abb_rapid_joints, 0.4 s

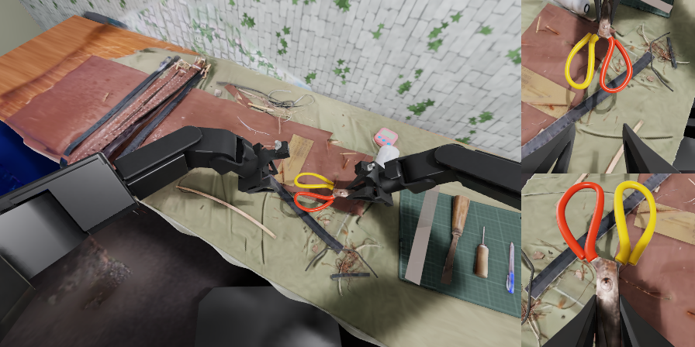R joints -38 48 71 -73 -25 47 5, 481 -220 96, 7 63 -77, 99 -10 0, 22. L joints 39 -25 -64 82 41 -41 -42, 486 -10 163, -1 -65 -76, -100 1 1, 46. Torso joints 0. Base. Camera 216 25 665, 50 0 -86, -2 -100 0
T_ROB_R: MoveAbsJ [-38.0,48.0,70.6,-73.4,-24.8,47.4,4.6], vmax, fine, tool0;
T_ROB_R: g_MoveTo 21.9;
T_ROB_L: MoveAbsJ [39.0,-24.7,-64.0,82.1,40.7,-41.0,-41.8], vmax, fine, tool0;
T_ROB_L: g_MoveTo 46.3;
Set_torso [0.0];
Set_base [0.0,0.0,0.0];

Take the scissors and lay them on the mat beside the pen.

T_ROB_R: MoveAbsJ [-30.1,56.6,68.1,-79.3,-31.1,37.1,4.8], vmax, fine, tool0;
T_ROB_R: g_MoveTo 0.0;
T_ROB_L: MoveAbsJ [39.3,-29.3,-63.0,84.3,42.3,-43.2,-41.5], vmax, fine, tool0;
T_ROB_L: g_MoveTo 47.4;
